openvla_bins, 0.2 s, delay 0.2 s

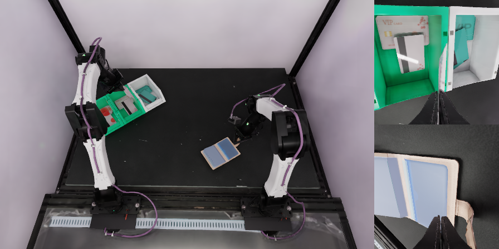R 223 80 1012, -40 67 62, 77 -12 63, 0. L -306 -169 1034, 29 26 92, 76 -64 -6, 1. Camera 956, -2 -51 -86

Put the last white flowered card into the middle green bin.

128 128 128 128 128 128 0 126 127 129 128 128 128 0
